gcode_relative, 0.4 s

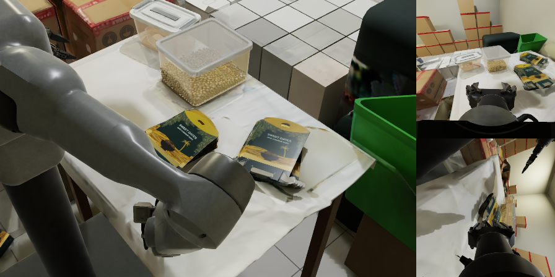R 297 -157 76, 53 70 -47, 30 36 88, 22. L 294 345 212, 78 -20 -60, -26 -96 -2, 89. Camera -142 -837 1033, 45 54 -71, 77 -64 0

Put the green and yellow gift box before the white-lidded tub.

T1 G91 G1 X-10.2 Y7.7 Z-18.2 A12.2 B-8.2 C-1.2 S21.7
